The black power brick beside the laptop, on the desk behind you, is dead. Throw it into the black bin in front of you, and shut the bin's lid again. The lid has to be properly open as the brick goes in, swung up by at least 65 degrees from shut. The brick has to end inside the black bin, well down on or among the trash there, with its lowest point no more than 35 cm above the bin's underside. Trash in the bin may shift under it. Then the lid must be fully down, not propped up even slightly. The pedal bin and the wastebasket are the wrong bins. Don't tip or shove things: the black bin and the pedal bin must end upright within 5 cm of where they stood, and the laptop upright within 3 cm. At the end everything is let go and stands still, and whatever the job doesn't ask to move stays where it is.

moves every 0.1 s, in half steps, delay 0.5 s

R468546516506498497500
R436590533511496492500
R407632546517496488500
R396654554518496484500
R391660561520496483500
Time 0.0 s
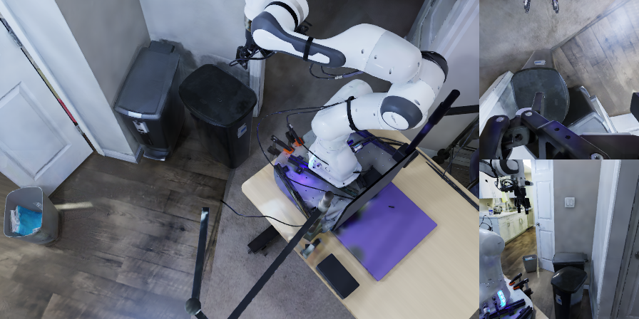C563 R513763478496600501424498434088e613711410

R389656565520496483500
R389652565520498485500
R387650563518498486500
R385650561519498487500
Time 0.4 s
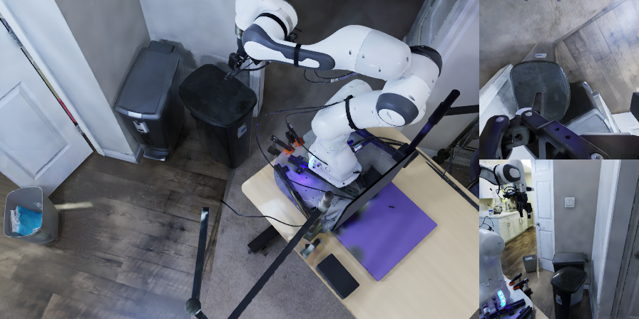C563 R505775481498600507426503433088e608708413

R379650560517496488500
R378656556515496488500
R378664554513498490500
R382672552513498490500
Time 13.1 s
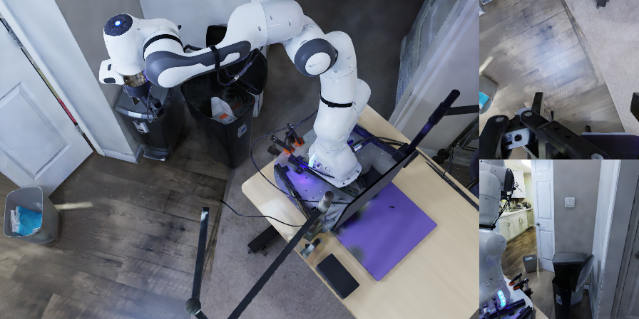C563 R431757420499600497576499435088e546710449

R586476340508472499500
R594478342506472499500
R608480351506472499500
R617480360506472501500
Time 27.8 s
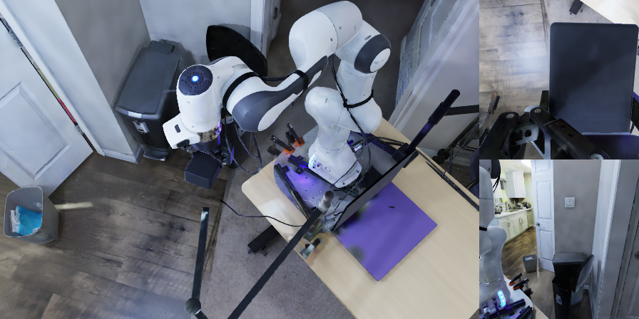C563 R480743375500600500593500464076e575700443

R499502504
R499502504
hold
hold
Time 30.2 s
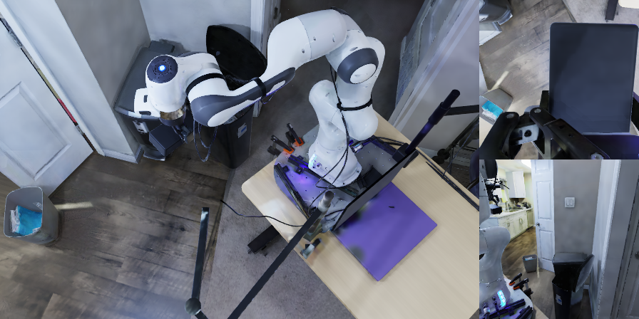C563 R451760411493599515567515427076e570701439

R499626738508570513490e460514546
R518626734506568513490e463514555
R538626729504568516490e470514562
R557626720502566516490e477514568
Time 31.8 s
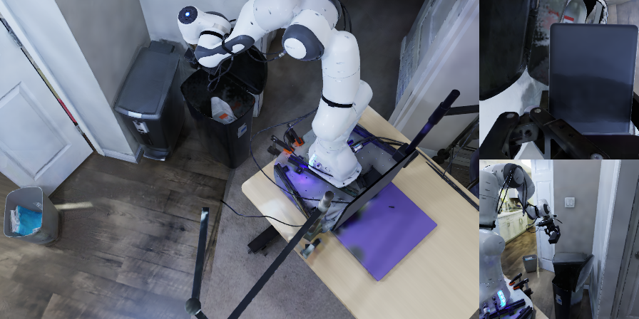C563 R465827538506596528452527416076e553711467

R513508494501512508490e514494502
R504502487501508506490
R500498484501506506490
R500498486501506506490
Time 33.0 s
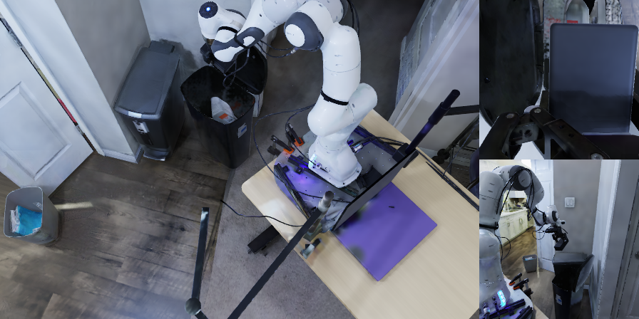C563 R477838549504597524434521427076e557713476

hold
hold
hold
hold
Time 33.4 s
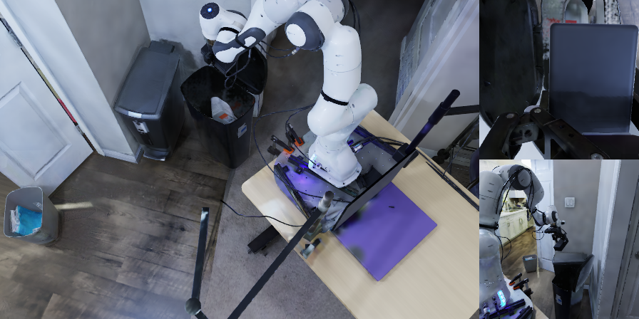C563 R478838548503597524433520429076e558712476

hold
hold
hold
hold
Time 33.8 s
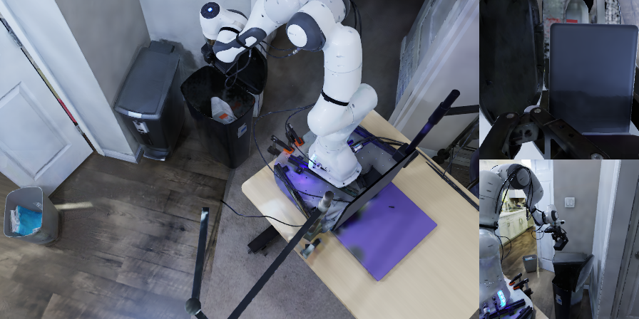C563 R478837548503597525433520429076e558712475

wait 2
R504560512
R507618521
R510672531
R509708535
R505718538
R497714543
R490708548
R489706552
R489704552
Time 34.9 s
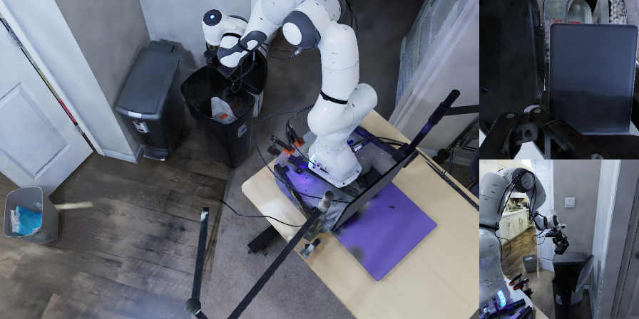C563 R481850550504597525433521429076e555717481

R491706552
R492706549
R492706549506498501490
R494704547506496501490
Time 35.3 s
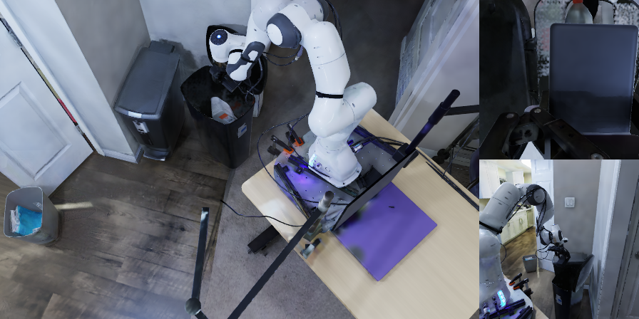C563 R484880554504597522433519429076e546733494

R494702545506496501490
R494698543506496501490
R495698541506496501490
R492684533506496503490
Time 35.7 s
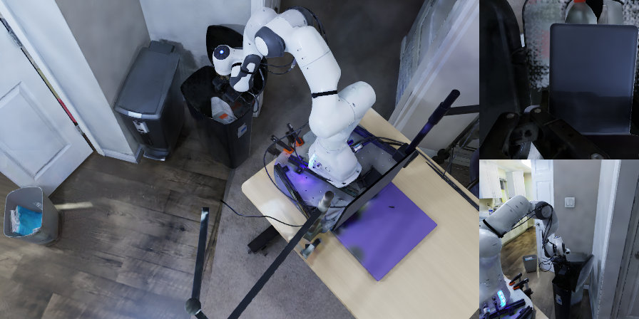C563 R486907558505597522432519429076e538755502

R493674527504496501490
R495626521504496501490
R492580517
R492544515
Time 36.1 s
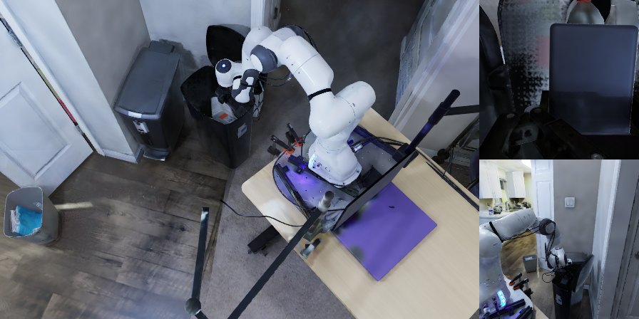C563 R487934562505597522432520429076e536780505

R494522513
R497514508
R502514502
R505516495
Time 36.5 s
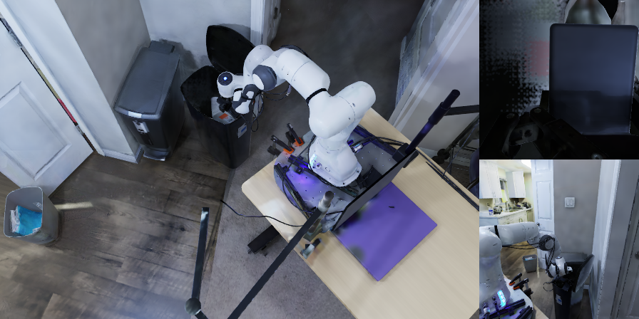C563 R487954564504597524432521430076e538803503

R505516493
R505512495
R502504498
hold
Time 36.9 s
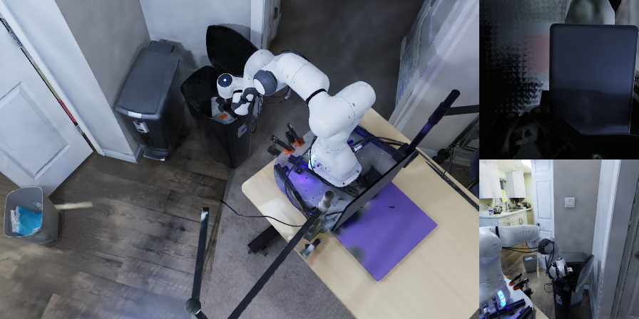C563 R486956567503597526432521430076e539808502

R498494502
R498494500
hold
hold
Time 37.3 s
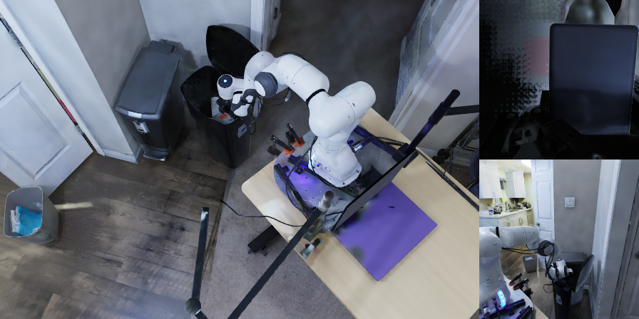C563 R487959566504597525433521429076e539810502

hold
hold
hold
hold
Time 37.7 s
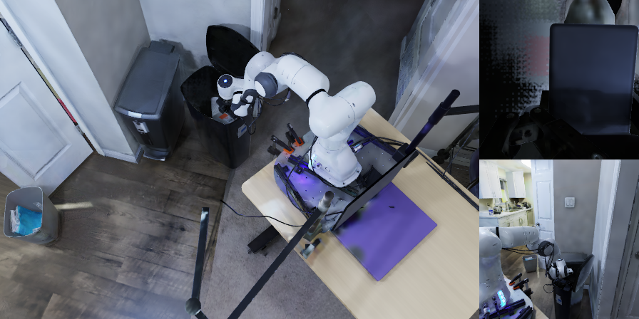C563 R486959566504597525433521429076e540810502

R502498498500500500514
R502498498500500500512
R502498498500500498512
R503498496498500498506
R507504493
R509508489
R509510489
R505508493
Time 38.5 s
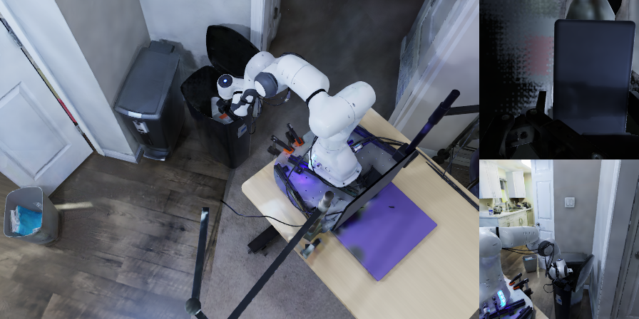C563 R486958567503597525433521429085e539810502

R502504498
hold
hold
R499444506504500499494
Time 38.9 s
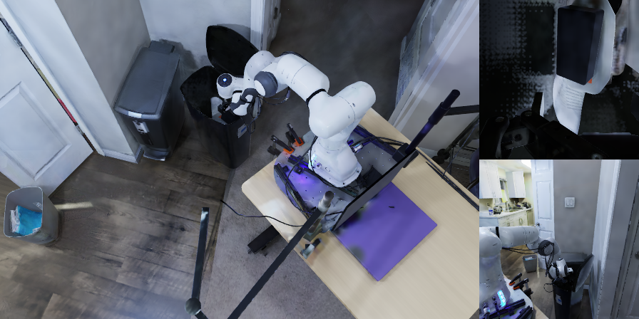C563 R486958567504597525433521429088e539809502

R499388510506500497494
R500336512509500495489
R504300512511500492494
R513286504513502490489
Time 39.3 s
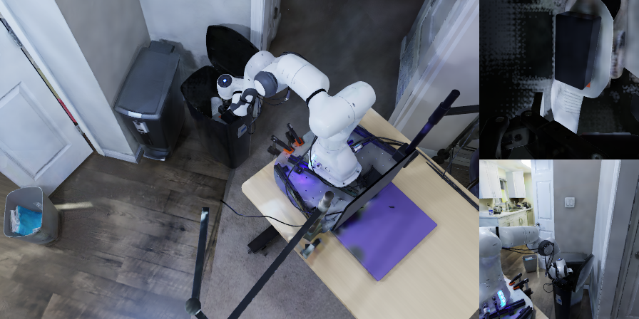C563 R486958566504597524433521428088e539808502

R522284497511502489495
R536290497511504489491
R545294502511504489500
R552298511513504490491
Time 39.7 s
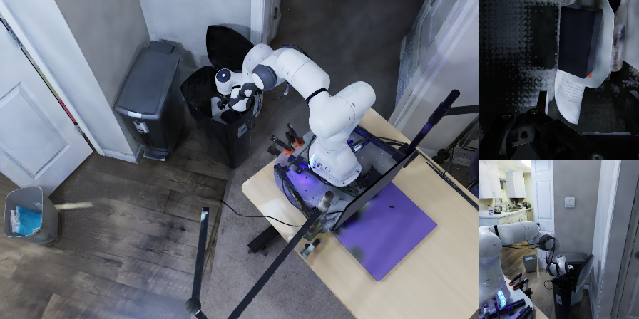C563 R484947568504597525434522428078e537798504

R553300517513502490500
R555304523513502490493
R554306529511500491500
R555308535511498492494
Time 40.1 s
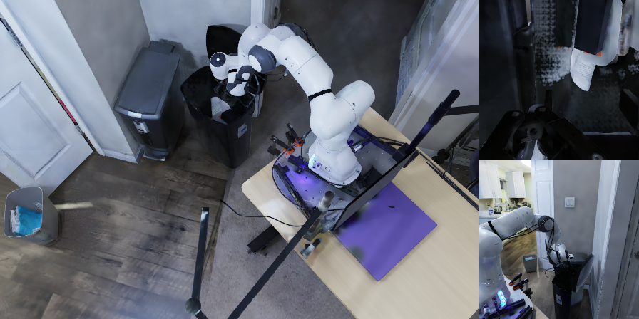C563 R483918572507595530436527428068e534771503

R555310537511498492500
R567338550507498495500
R577364563506498497500
R589416579
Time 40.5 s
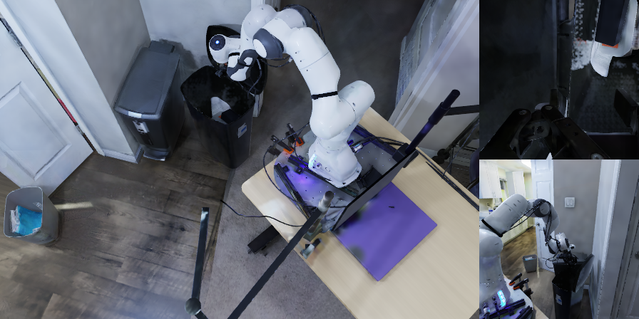C563 R488890576512593535436534431059e538748498

R597460592
R567490568
R531502540
R495504521
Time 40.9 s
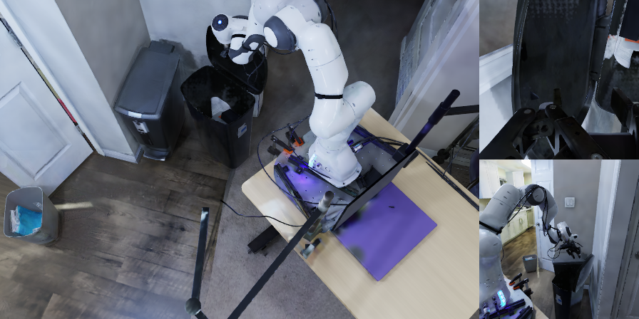C563 R496864584515591540439540432055e546732493

R475504509503498506500
R473504510503498506500
R479504513503500506500
R486504514
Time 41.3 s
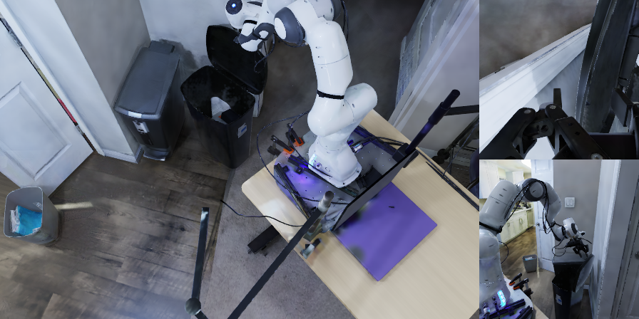C563 R511856595517590540440542432055e554727494

R490502515
R494502513
R497500510
R501500508
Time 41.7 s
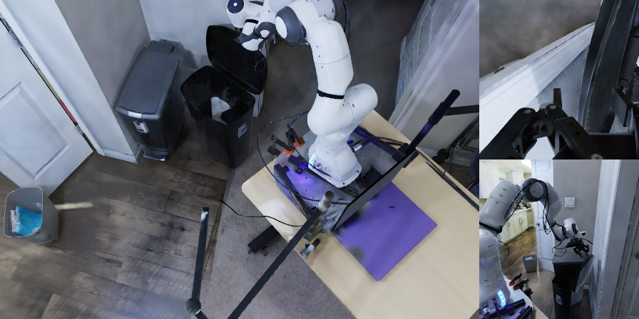C563 R511856595516590539440541431055e555727495

R503500504
hold
hold
hold
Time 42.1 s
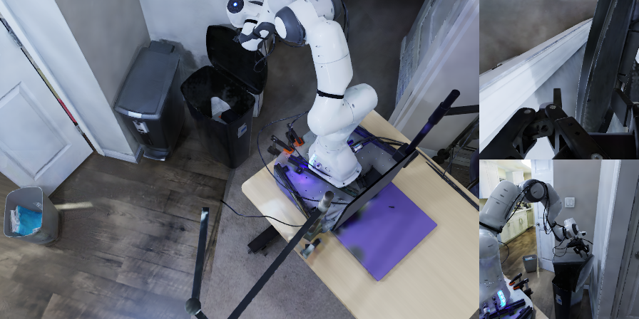C563 R509856596515590540440540431055e554728495

hold
hold
hold
hold
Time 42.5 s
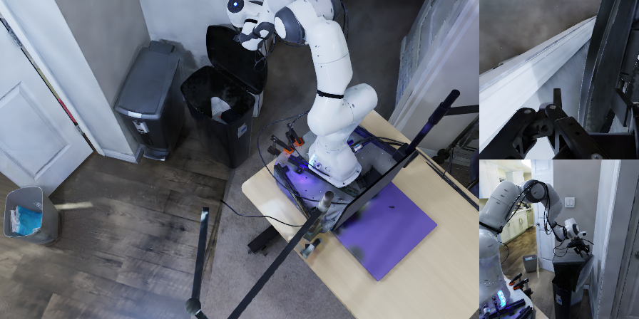C563 R509856597515590540439540432055e554729496

hold
R508528503
R513556506
R511576505
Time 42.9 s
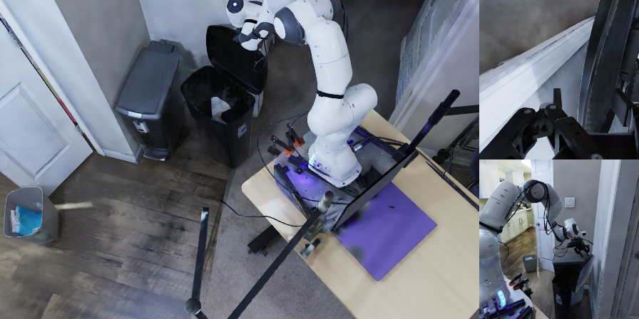C563 R509856597515590541439541432055e554729495

R506586503
R496576503
R488562500
R468526486513496490486
R452492470522496481486
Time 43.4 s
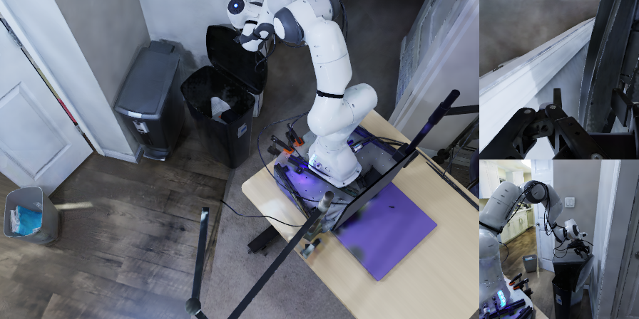C563 R510860597515590540438540432055e553730496

R428484445526494481489
R415488420526494482500
R410502401524494485500
R417516392524496485500
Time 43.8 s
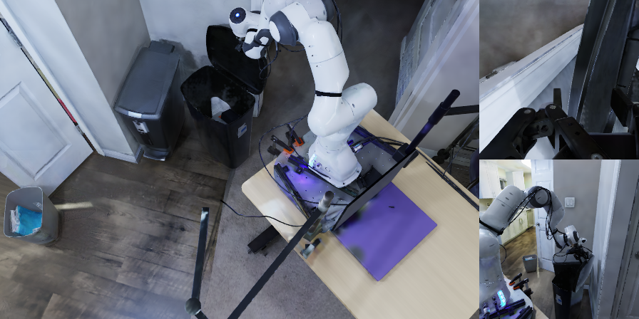C563 R511871595515591539438540432053e549736499

R424532393524496485500
R426544397524494485500
R429560404526494484508
R430570412526492486508
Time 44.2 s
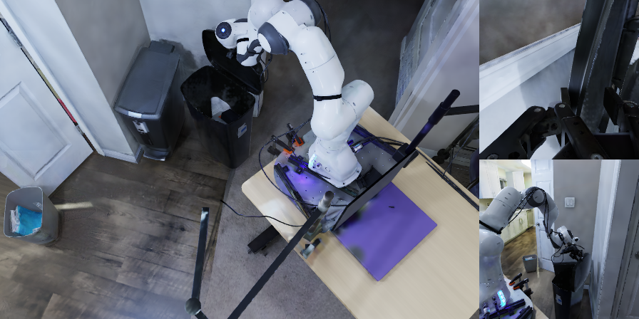C563 R499871587520585550443551435041e539737492

R432582426528492484510
R431590436528490484500
R434602446530490484508
R437612450530490486505
